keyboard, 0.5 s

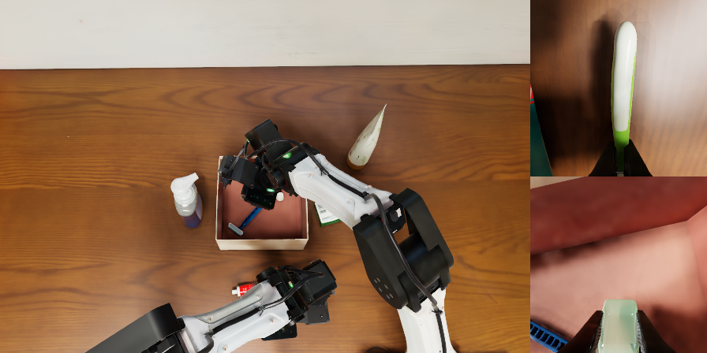R -28 822 313, -44 89 8, 21 1 98, 20. L 31 835 51, 1 100 -3, 9 -3 -100, 6. Camera 857, 1 92 40, 100 -1 0

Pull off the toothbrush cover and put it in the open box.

R> x20 L> x6
